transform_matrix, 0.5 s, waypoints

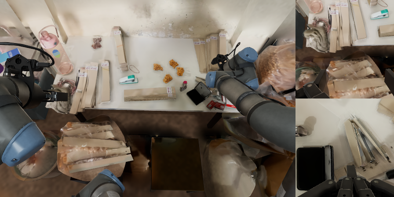R 694 -329 75, 14 25 -96, 54 -83 -14, 0. L 371 371 431, 48 2 -88, 0 -100 -3, 88. Camera 74 39 958, 49 1 -87, 3 -100 1
right matrix: 0.831 0.537 0.145 0.694 0.493 -0.832 0.254 -0.329 0.257 -0.140 -0.956 0.075; gripper: 0.000
left matrix: 0.879 0.000 0.477 0.371 -0.012 -1.000 0.022 0.371 0.477 -0.025 -0.878 0.431; gripper: 0.088

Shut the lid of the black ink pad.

right matrix: 0.830 0.539 0.144 0.691 0.496 -0.830 0.255 -0.324 0.257 -0.140 -0.956 0.055
